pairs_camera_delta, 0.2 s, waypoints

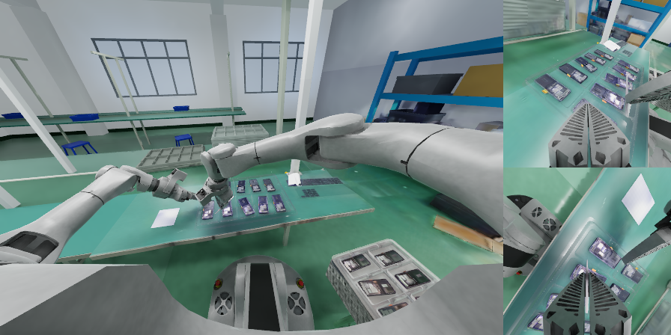R -145 189 702, -10 65 75, -70 -58 41, 7. L -252 166 762, 61 38 70, 70 17 -70, 0. Base. Camera 586, -2 -86 -50

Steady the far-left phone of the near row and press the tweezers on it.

R: position x=+47 y=-2 z=-1 rotation rx=-3.3 ry=+2.3 rz=+2.5 grip=-7 | L: position x=-11 y=-9 z=-13 rotation rx=-0.1 ry=+0.2 rz=-0.2 grip=+15 | base forward=+0 left=+0 turn_left=+0.0
